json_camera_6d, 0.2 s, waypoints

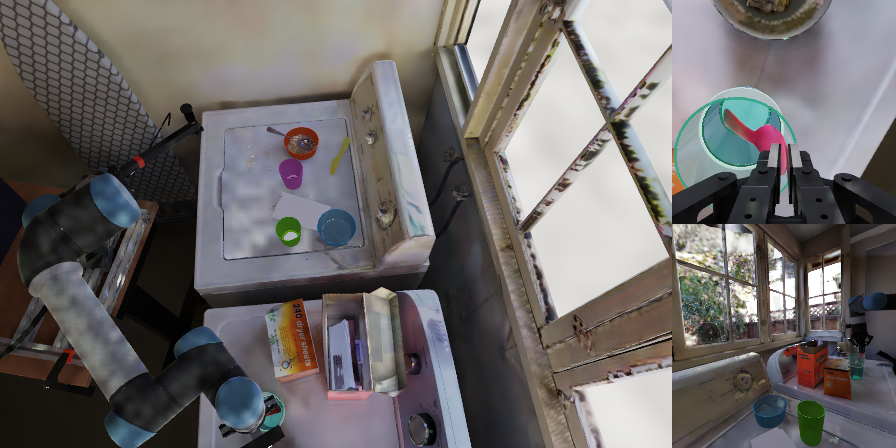R -189 437 962, -10 50 86, -86 40 -33, 5. Camera 1220, 0 -45 -89
{"arm": {"position": [-0.189, 0.437, 0.962], "rotation": [0.504, 0.772, -0.386, -0.858, 0.396, -0.327], "gripper": 0.005}}

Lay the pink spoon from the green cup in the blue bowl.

{"arm": {"position": [-0.191, 0.433, 0.955], "rotation": [0.504, 0.766, -0.398, -0.859, 0.400, -0.318], "gripper": 0.000}}
